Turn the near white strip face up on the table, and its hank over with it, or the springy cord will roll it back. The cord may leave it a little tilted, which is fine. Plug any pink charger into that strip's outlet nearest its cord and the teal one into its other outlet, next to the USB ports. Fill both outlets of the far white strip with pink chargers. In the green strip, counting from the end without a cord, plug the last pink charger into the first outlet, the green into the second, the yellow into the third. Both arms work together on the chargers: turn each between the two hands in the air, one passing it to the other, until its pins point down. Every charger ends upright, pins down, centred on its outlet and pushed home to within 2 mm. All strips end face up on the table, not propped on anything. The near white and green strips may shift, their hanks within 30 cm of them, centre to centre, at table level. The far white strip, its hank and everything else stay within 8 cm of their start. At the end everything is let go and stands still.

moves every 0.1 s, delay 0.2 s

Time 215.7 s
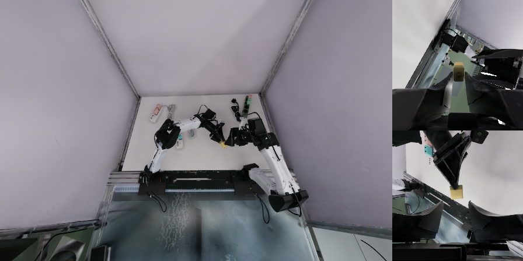C559 R543684342446572544584548525062 L534698347575524439540409513026

R481496541485523543500 L519499540522453506490
R486489541486522545500 L515489548519448500490
R490483538487520547500 L512480556517444495490
R495480531487516546500 L503468559514443488490
R499479525487513545500 L496457561512442483490
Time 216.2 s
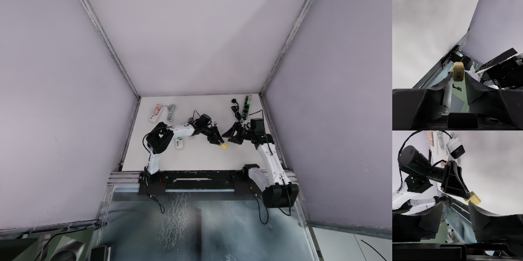C559 R539687354432555548557581488062 L535706349586545477549415517026

R502479516488509539500 L487447557510445477490
R503480510491506533500 L481439554509447473490
R502481505496502522500 L479439547508454472490
R501483503501500513500 L479442541507461473490
R500487502503499507500 L486450533507471478490
